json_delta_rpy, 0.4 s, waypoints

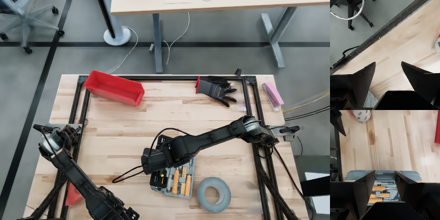R -136 33 161, 6 39 -92, 99 -15 0, 41. L -295 179 77, 0 0 -100, 55 84 0, 65. Camera -309 -19 1014, 43 2 -90, 1 -100 -2

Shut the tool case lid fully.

{"right": {"position": {"x": -4.4, "y": -24.0, "z": 5.2}, "rotation": {"roll": -1.7, "pitch": 0.5, "yaw": 0.0}, "grip": 0.44}, "left": {"position": {"x": -0.2, "y": -0.2, "z": 0.2}}}
